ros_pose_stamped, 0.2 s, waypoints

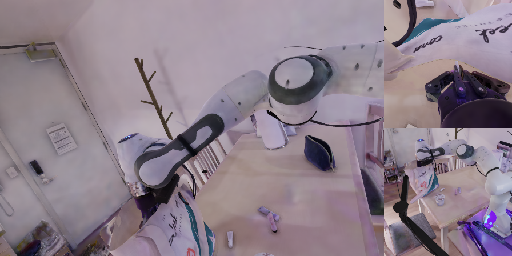R 799 192 192, 12 9 -99, -31 95 5, 9. Camera 272 528 624, 55 -80 -23, -81 -46 -36
pose: {position: {x: 0.7991, y: 0.1920, z: 0.1920}, orientation: {x: -0.157, y: 0.985, z: 0.036, w: 0.065}}
gripper: {position: 0.0094}

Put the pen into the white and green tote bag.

pose: {position: {x: 0.8052, y: 0.1953, z: 0.1719}, orientation: {x: -0.161, y: 0.985, z: 0.031, w: 0.062}}
gripper: {position: 0.0000}
